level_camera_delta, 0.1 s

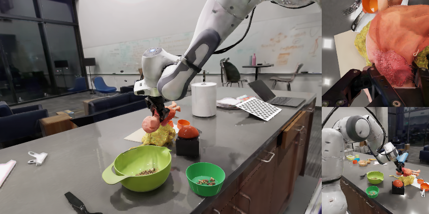R -32 269 828, -2 87 50, 69 37 -62, 47. Camera 401, -2 26 97, 100 6 0

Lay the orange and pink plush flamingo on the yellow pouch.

R492518514504495498460
